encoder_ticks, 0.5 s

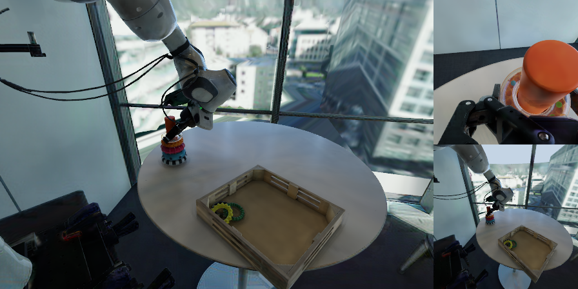R joints 4 41 10 -99 39 114 45, 534 277 111, -41 59 -70, 83 56 -1, 84. Camera 195 -445 486, 55 69 -47, 78 -63 0
2096,2511,2159,925,2493,3343,2559,84

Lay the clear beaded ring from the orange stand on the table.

2092,2433,2156,911,2489,3289,2595,44
